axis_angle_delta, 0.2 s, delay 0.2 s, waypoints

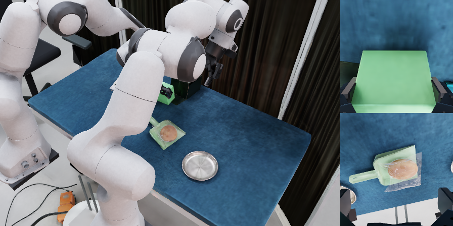R 585 -137 212, -56 13 -82, -30 -95 5, 85. L 569 48 48, 51 2 -86, -11 99 -4, 64. Camera -305 -687 1016, 57 45 -69, 62 -79 0

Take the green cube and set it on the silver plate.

right position: 0.1 0.0 0.0; rotation: -0.72 -0.40 0.57 0.2
left position: -0.5 -0.2 2.0; rotation: -0.33 -0.15 0.93 0.3; gripper: 6.2
